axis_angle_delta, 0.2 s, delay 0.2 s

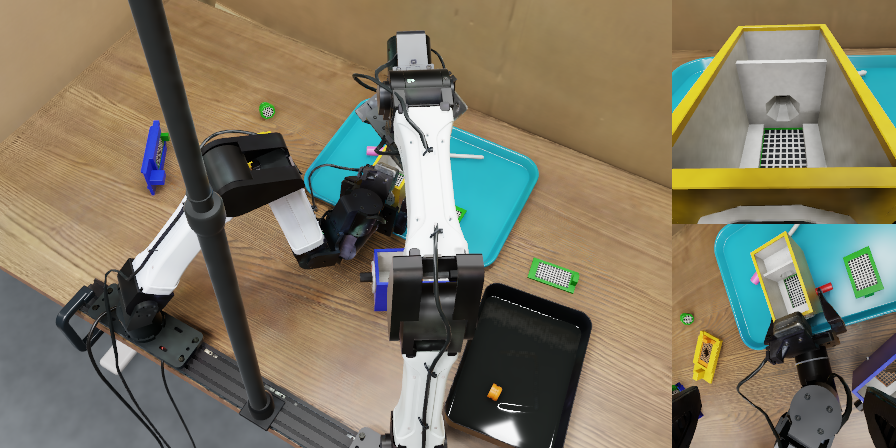R 369 -17 288, 39 26 -89, -30 -87 -39, 89. L 451 29 52, 96 4 -26, 4 -100 0, 89. Camera -259 -285 1067, 48 29 -83, 51 -86 -1

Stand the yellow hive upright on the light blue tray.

right position: 0.0 0.0 0.0; rotation: 0.36 -0.23 0.90 0.1; gripper: 9.0
left position: -0.5 0.0 -0.5; rotation: 0.57 0.60 -0.56 1.0; gripper: 9.0
